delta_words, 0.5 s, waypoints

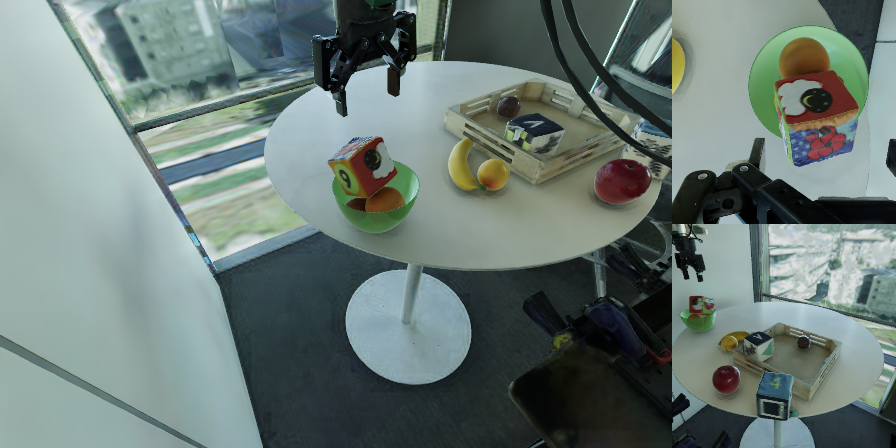R 30 220 456, 2 100 0, -86 2 -51, 88. Camera 444, -6 71 70, 100 8 0

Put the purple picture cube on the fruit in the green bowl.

R left 3 up 3 near 3 tipnear 1 open 1
